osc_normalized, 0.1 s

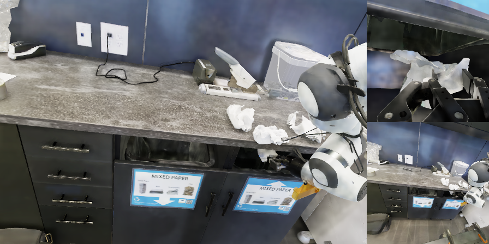R 654 -251 -124, 88 19 -44, -23 97 -5, 42. Camera 28 367 451, 81 -25 -53, -18 -97 18

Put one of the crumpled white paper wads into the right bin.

[0.003, -0.001, -0.001, -0.001, 0.000, 0.003, 0.94]
